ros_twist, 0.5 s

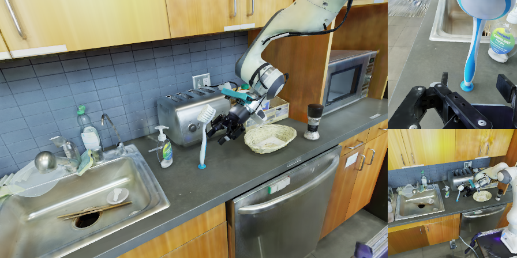R 585 269 107, 2 88 -48, 100 -2 -1, 72. Camera 1 642 479, 81 -41 -42, -49 -86 -11

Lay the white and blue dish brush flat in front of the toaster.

twist: {linear: {x: 0.001, y: 0.040, z: -0.002}, angular: {x: 0.00, y: 0.00, z: 0.00}}
gripper: {position: 0.068}
